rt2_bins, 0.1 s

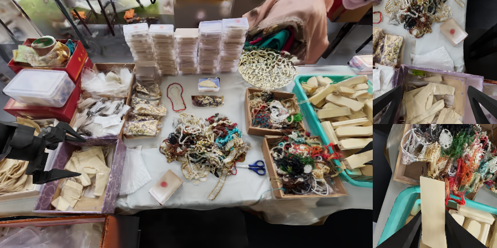R 376 -498 162, 3 22 -97, 93 35 11, 29. L 360 321 221, 9 -56 -82, -99 -15 0, 93. Base. Camera 213 25 648, 50 1 -87, 0 -100 -1

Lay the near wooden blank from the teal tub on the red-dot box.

0 128 128 131 128 137 124 255 128 128 128 128 128 128 15 128 128 128
